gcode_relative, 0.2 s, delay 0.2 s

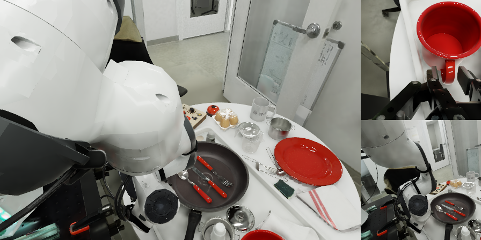R 339 -11 66, 12 64 -76, 98 -20 -1, 33. Camera 213 -458 751, 37 68 -64, 88 -48 0

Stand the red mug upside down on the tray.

G91 G1 X0.0 Y0.0 Z-0.4 A0.0 B0.0 C0.0 S33.7
